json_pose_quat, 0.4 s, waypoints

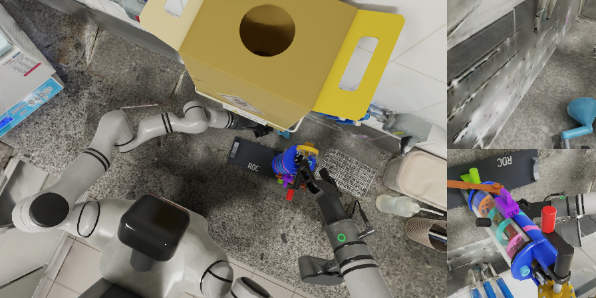R 313 -266 364, 67 39 -63, -8 88 47, 57. L 453 -162 18, 33 -70 -63, -90 -44 1, 23. Camera 216 -84 933, 10 4 -99, 41 -91 0
{"right": {"position": [0.313, -0.266, 0.364], "rotation": [0.360, 0.051, 0.900, 0.239], "gripper": 0.057}, "left": {"position": [0.453, -0.162, 0.018], "rotation": [0.231, 0.766, -0.478, 0.363], "gripper": 0.023}}

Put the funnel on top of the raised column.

{"left": {"position": [0.458, -0.167, 0.014], "rotation": [0.230, 0.765, -0.479, 0.365]}}
